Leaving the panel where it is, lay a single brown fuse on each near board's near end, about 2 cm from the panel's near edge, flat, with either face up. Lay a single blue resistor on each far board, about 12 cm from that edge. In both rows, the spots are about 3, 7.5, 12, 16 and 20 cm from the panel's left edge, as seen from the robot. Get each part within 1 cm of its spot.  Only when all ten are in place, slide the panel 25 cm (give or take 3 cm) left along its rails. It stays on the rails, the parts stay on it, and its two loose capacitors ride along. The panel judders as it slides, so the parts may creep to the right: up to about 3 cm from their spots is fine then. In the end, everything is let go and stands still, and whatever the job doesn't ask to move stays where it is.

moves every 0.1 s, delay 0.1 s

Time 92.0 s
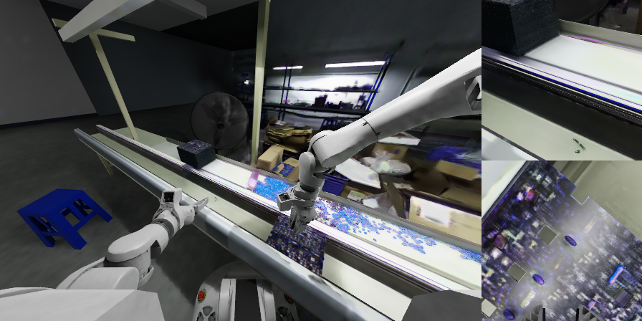C530 R557638341501600498486502599022e608501306 L445613362501545589600499500118e436594206 E500530

R518496527501480501500
R519496527501480500500
R519496526500481500500e508507494
R520497526500481500500e510512495
R520500523499482501500
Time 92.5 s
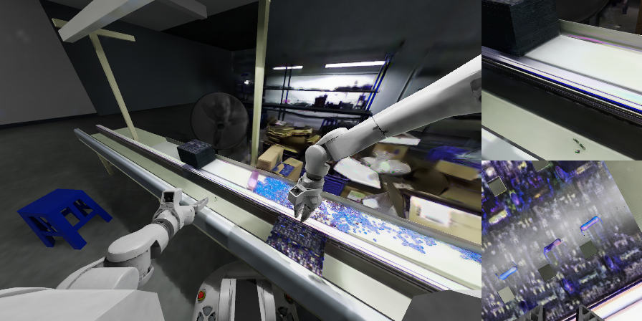C530 R567637354502600500452501588022e611500303 L445613362501545589600499500118e436594206 E500530

R520501521499481501500
R521501522499481500500
R522501521499481500500e503519503
R522500522499480500500e502522505
R521502519498482501500
